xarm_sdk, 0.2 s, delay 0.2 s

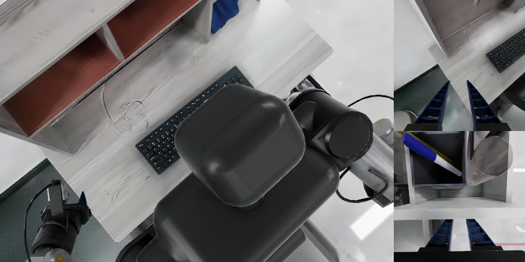R -128 -466 -65, 25 1 -97, 0 -100 -1, 25. L 284 320 199, 51 -36 -79, -57 -82 0, 38. Camera 48 69 1246, 14 -12 -98, -66 -75 0
right.set_servo_cartesian([-128.2, -466.3, -64.9, -179.6, -14.3, 0.0])
right.set_gripper_position(210)
left.set_servo_cartesian([283.8, 320.4, 198.6, 179.8, -38.2, -34.9])
left.set_gripper_position(320)

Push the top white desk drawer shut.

right.set_servo_cartesian([-125.2, -467.0, -65.6, -179.7, -14.1, 0.1])
right.set_gripper_position(199)
left.set_gripper_position(321)
